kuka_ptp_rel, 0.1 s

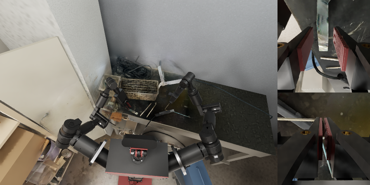R joints -46 59 92 -111 59 133 -3, 451 -261 149, 13 3 -99, 83 -55 9, 3. L joints 32 103 -94 -81 -36 121 -119, 416 113 47, -18 -41 -89, 91 -40 0, 29. Camera -187 6 1314, 52 2 -85, 7 -100 2

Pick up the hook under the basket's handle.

R: PTP_REL {A1 0.24, A2 -0.13, A3 -0.09, A4 -0.13, A5 0.45, A6 0.27, A7 -0.14}
R: GRIP(0.0)
L: GRIP(30.9)
